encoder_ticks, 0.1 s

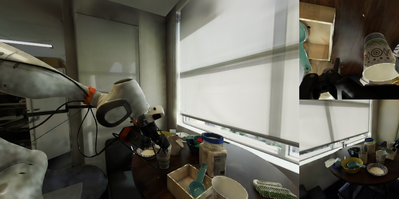R joints 8 -35 -14 -153 0 146 -21, 464 -29 139, 46 11 -88, -28 96 -2, 88. Camera 213 -458 400, 44 90 -6, 90 -44 -2
2138,1647,1885,303,2049,3709,1804,88

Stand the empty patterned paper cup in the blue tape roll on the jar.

2197,1644,1844,293,2086,3750,1740,88
